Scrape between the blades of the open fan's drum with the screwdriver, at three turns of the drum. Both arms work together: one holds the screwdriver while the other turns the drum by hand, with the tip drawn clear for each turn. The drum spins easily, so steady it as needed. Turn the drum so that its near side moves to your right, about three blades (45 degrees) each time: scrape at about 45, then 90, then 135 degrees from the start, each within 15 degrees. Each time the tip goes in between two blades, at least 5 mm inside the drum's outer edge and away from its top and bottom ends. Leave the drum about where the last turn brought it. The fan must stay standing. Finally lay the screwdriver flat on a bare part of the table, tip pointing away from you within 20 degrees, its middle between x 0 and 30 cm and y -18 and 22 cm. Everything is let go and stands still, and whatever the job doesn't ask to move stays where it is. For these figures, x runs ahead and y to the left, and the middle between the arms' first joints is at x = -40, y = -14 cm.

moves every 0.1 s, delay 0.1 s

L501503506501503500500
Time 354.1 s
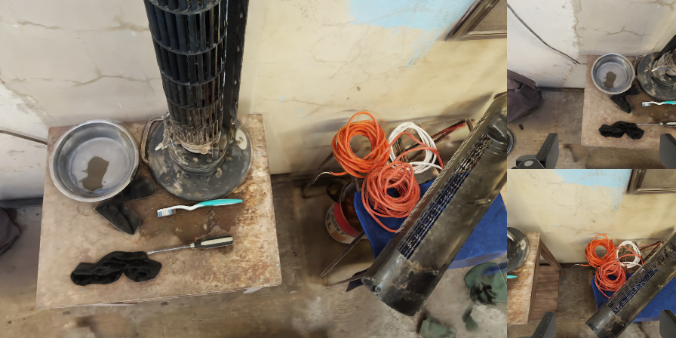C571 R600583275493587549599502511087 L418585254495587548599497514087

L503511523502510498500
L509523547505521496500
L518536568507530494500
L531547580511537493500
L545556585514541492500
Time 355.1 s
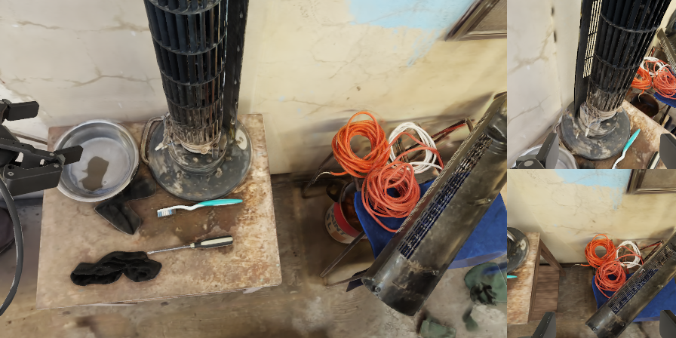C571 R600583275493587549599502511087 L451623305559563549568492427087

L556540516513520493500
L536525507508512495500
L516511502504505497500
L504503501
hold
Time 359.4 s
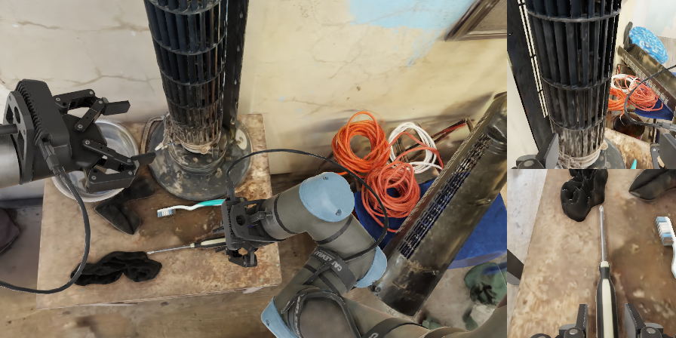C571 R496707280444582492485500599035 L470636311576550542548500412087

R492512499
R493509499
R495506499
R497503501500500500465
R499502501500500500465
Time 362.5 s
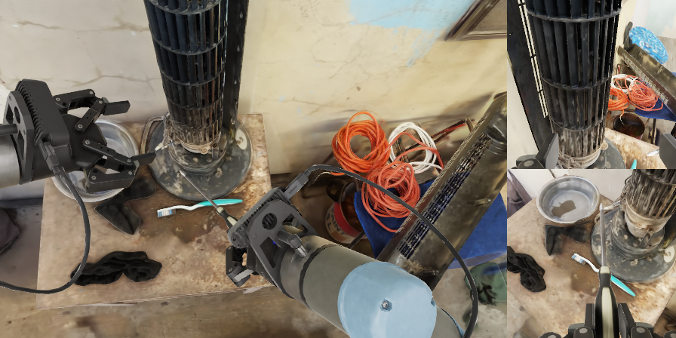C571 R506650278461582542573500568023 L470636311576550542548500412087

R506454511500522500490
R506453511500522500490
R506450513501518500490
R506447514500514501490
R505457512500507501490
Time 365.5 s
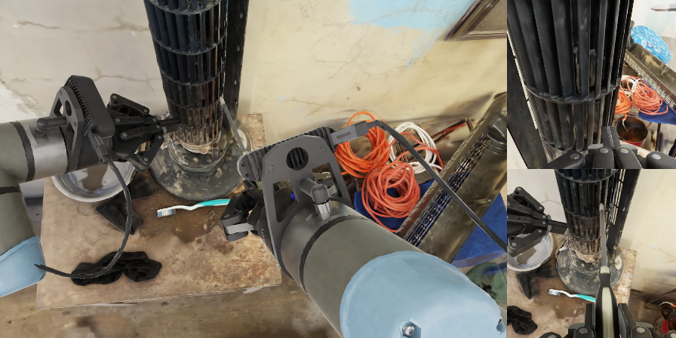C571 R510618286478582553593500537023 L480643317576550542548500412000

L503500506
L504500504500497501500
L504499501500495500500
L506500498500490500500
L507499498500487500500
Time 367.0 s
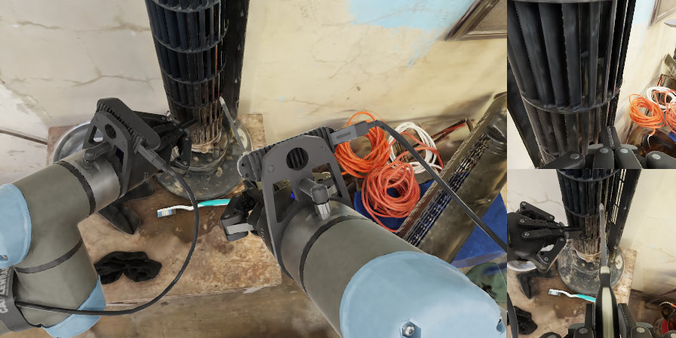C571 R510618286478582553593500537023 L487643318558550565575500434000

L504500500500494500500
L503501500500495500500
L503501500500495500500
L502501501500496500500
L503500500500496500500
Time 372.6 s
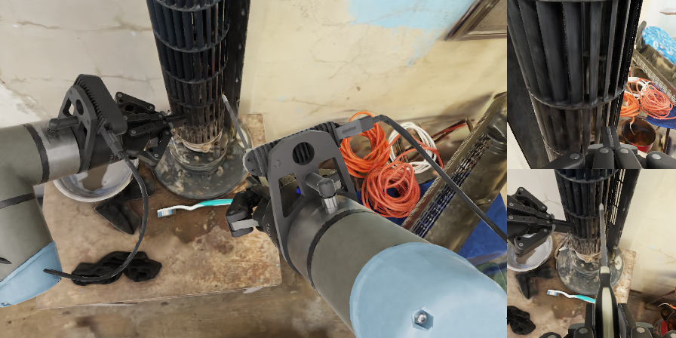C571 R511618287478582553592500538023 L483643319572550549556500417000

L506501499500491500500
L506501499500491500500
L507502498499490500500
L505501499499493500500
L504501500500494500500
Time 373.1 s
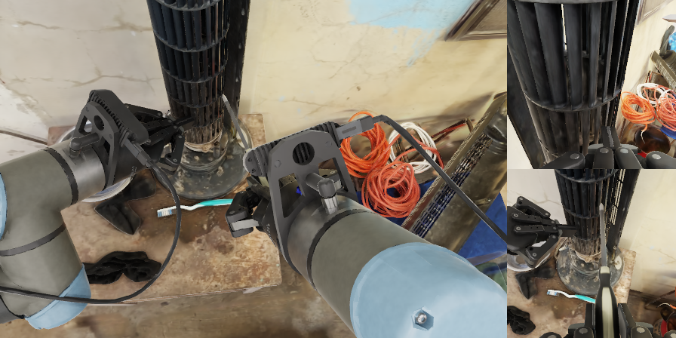C571 R511618287478582553592500538023 L486643318563550559568500427000

L505500500500493500500
L505501500500492500500
L505501500500493500500
L504501500500494500500
L504502500500495500500
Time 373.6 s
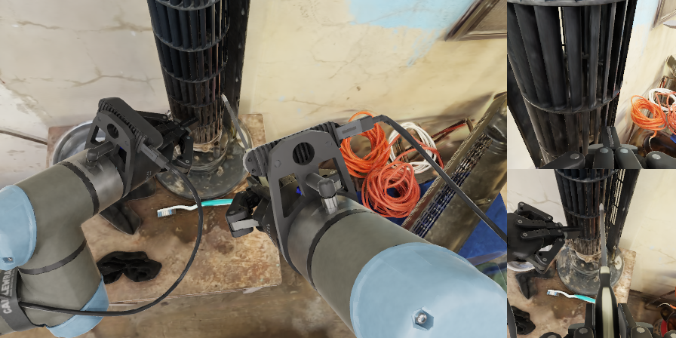C571 R511618287478582553592500538023 L487643318557550566576500435000

L503502500500495500500
L503502500500495500500
L503502500499496500500
L503501501499496500500
L503501501500496500500
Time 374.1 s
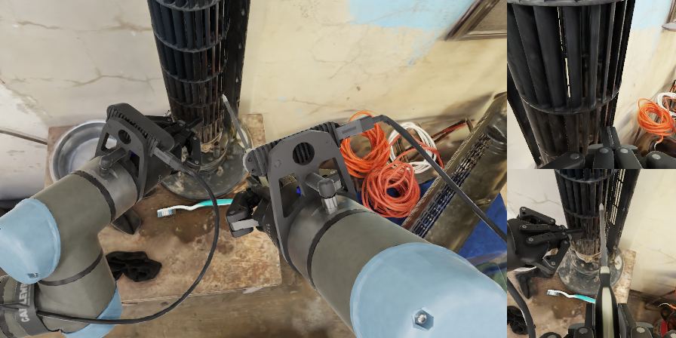C571 R511618287478582553592500538023 L489643318551550570581500441000

L503500501500496500500
L503501500500496500500
L503502500500496500500
L502501501500496500500
L502501501500496500500
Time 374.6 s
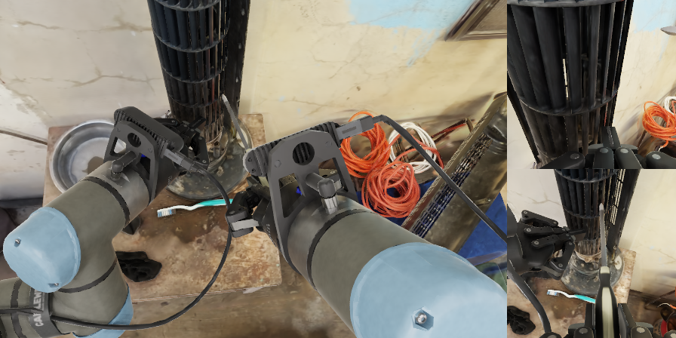C571 R511618287478582553592500538023 L490643318547550573584500446000

hold
L501500500
L501502499
L501502499
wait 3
R497499505
R493499510500501500490
R492499513
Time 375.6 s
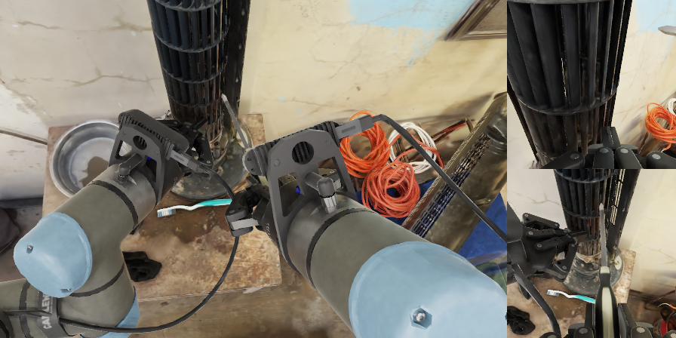C571 R511618288478582553592500538023 L491643318545550574586500449000

R494499511
R495499511
R494499512
R496502509
R498504506
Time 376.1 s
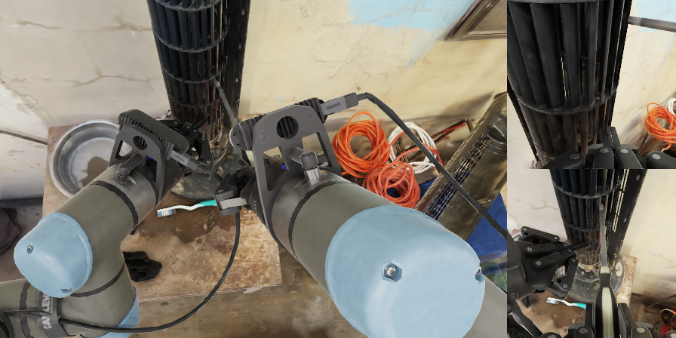C571 R508618293479582553593500537023 L491644318545550574586500449000

R499509502
R499513501
R499516500
R499516500
R499514500
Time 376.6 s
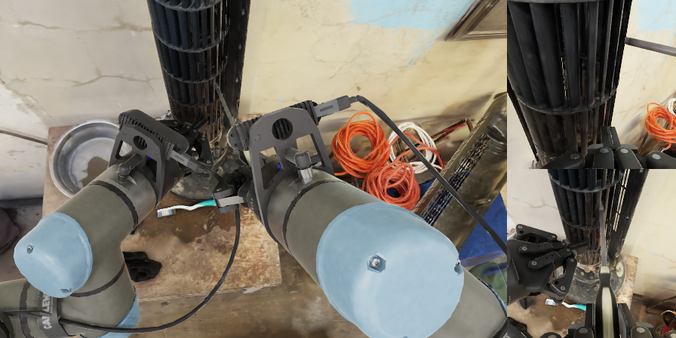C571 R508622294478582553593500537023 L491644318545550574586500449000

R500504500 L501499497500501500500
R500494500 L502499495
R500487500 L500499493500505500500
R499483500 L496499493500507500500
R500485500 L490499494500513500500
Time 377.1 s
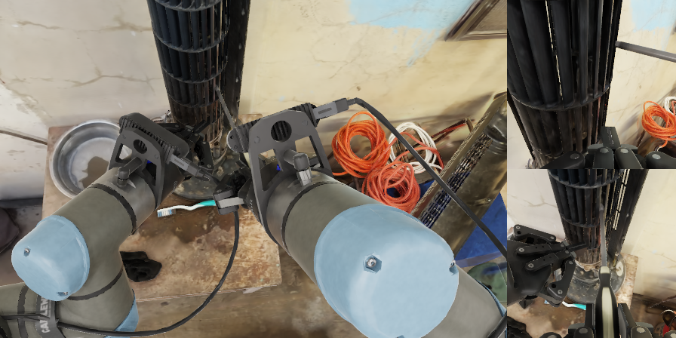C571 R508622294479582553593500537023 L491644316547550573584500446000

R500487499 L487498496500516501500
R500491499 L488498499500514501500
R501494497 L490497500501512500500
R502498495 L491498501500511500500
R502499494 L489497502501512500500
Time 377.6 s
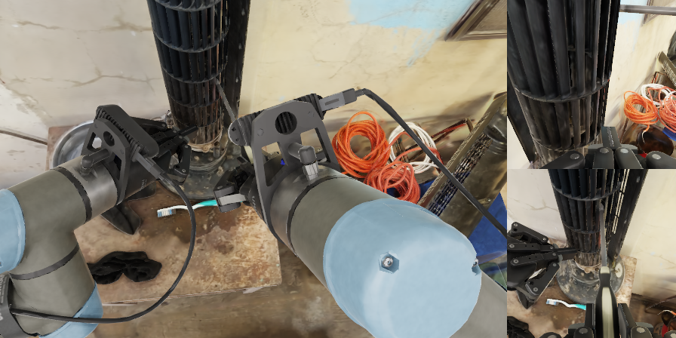C571 R508618293478582553593500537023 L487644315561550561571499429000

R502500493 L490497503500511500500
R504500490 L490498504501512500500
R505501487 L491498505500513500500
R506500485 L490498506501514500500
R504500489 L492498505500510500500
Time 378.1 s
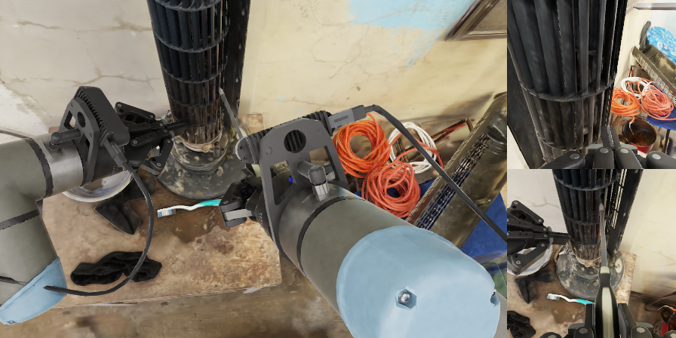C571 R510618289478582553593500537023 L482643316572550548555499417000

R503500494 L495499506501507500500
L499499507500506500500
L501499509500504500500
L503499508
L504500503500497500500
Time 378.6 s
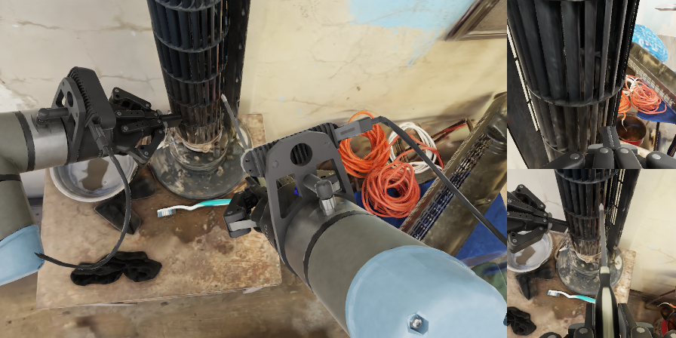C571 R511618287478582553593500537023 L481643319577550540546499411000

L504499501501495500500
L506500497500490500500
L509499497500487500500
L507499497500489500500
L506498498501490500500
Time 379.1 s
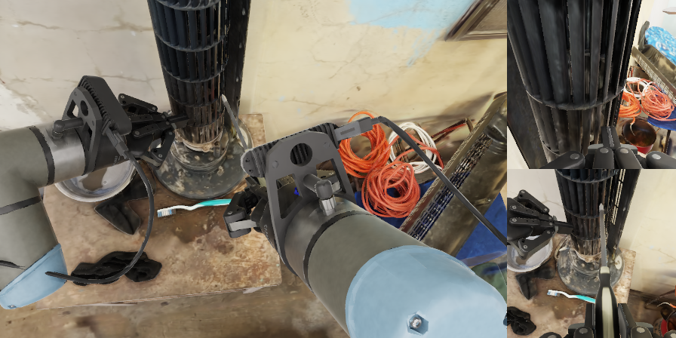C571 R511618287478582553593500537023 L484644319571550549557499418000

L506499499501490500500
L508499499500488500500
L505500499500492500500
L504500499500493500500
L504499500500493500500
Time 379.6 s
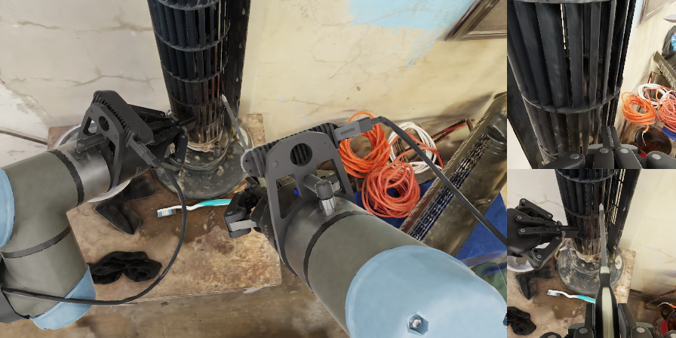C571 R511618287478582553593500537023 L486643318563550560569500428000

L506500500500491500500
L505500500500492500500
L504500500500493500500
L502500500500496500500
L502500500500497500500
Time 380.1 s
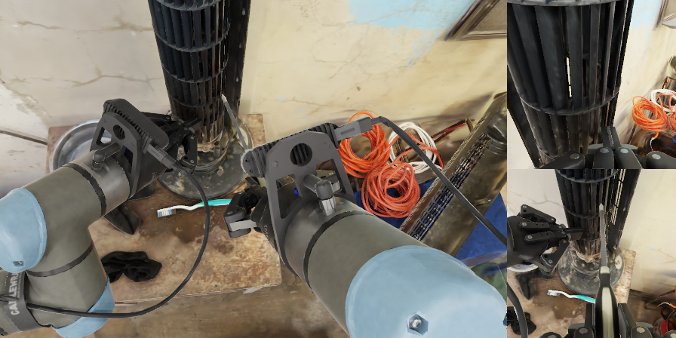C571 R511618287478582553593500537023 L488643318555550567577500436000

L502500500500496500500
L503500501500495500500
L503500501500495500500
L503500501500496500500
L502500500500496500500
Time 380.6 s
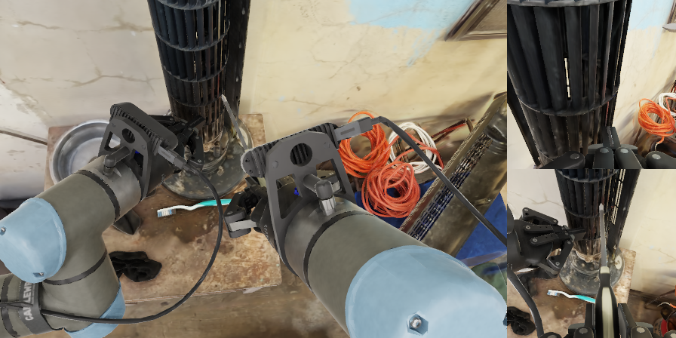C571 R511618287478582553593500537023 L490643319551550570581500442000

L502500500500496500500
hold
L502500501500497500500
L502500501500497500500
L502500501500496500500
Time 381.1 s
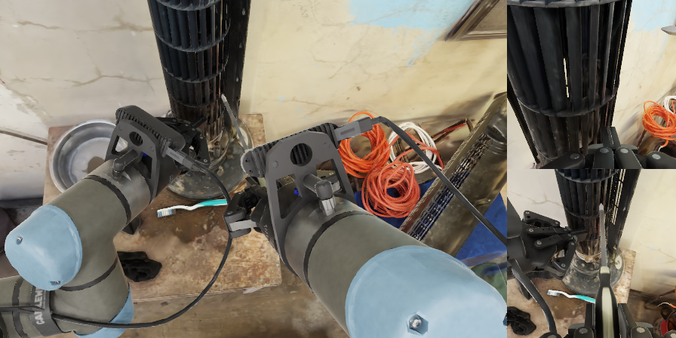C571 R511618287478582553593500537023 L491643319547550573584500446000

L502500501500496500500
hold
L501500499
hold
hold
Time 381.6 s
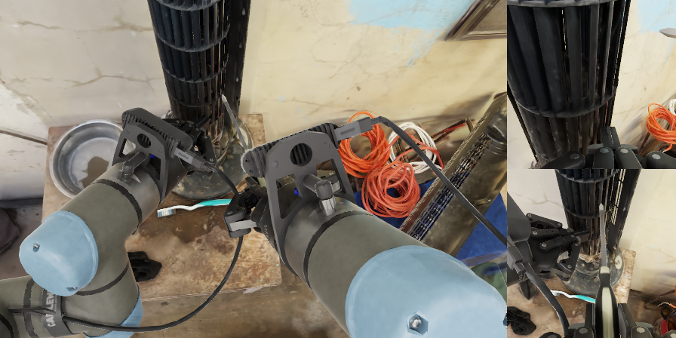C571 R511618287478582553593500537023 L491643319544550575586500449000

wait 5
R500500506
R500500512500499500490
R500499515
R498499512
R496499510
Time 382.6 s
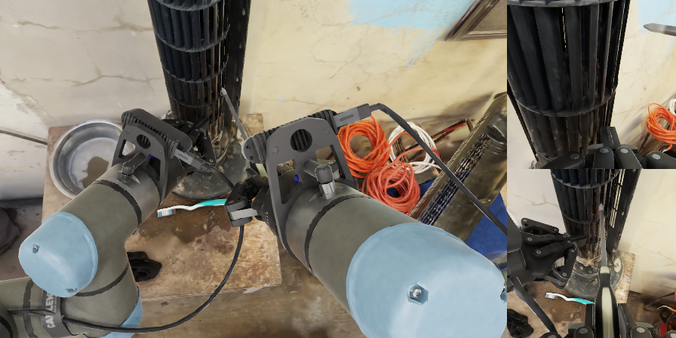C571 R511618290478582553592500538023 L491643319544550575586500450000

R494499511
R494499513
R496502510
R498504506
R499508502
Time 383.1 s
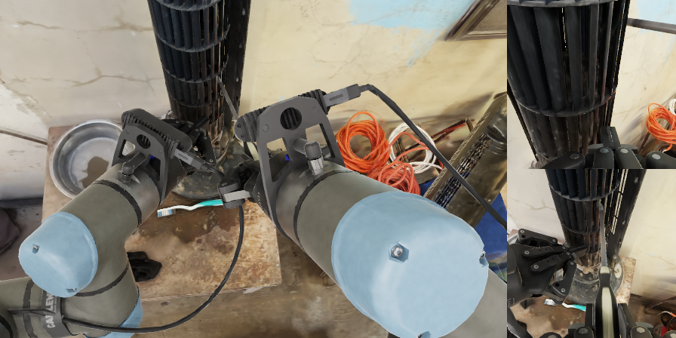C571 R509618294478582553592500538023 L491643319544550575586500450000

R499513501
R499516501
R500517501
R500514501
R500503501
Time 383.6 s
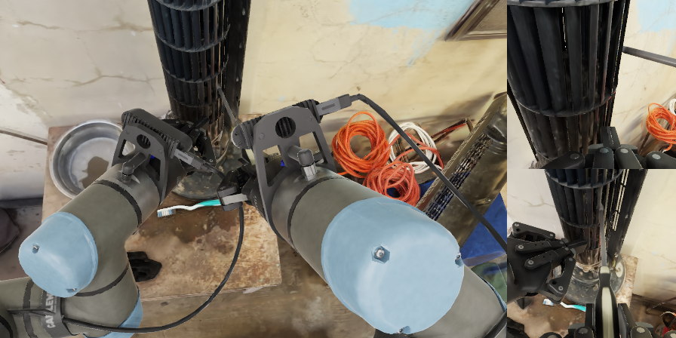C571 R509624295478582553592500538023 L491643319544550575586500450000

R500493500
R500486500
R500484500
R500484500
R501485499
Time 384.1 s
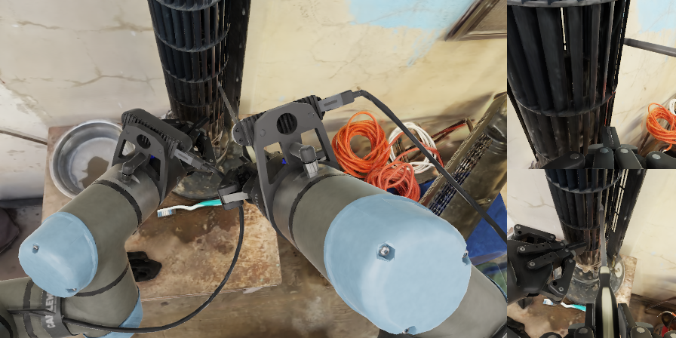C571 R509621295478582553592500538023 L491643319544550575586500450000

R502490495
R504495490
R508490480
R513482472
R514476468
